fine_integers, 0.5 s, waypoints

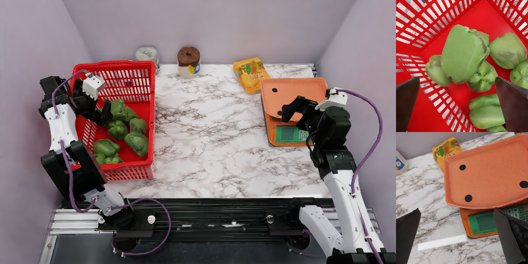R 307 -302 275, 96 -5 -27, -12 -96 -24, 104. L 381 414 190, 68 -38 -63, -58 -81 -13, 104. Camera -159 45 959, 49 0 -87, 0 -100 0
30719,-30180,27540,-23852,3632,-18162,10400,38104,41438,19042,25496,-9060,12794,10372

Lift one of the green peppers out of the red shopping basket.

30721,-30180,27546,-23850,3632,-18165,10400,38171,40788,17329,25211,-9072,12523,10400
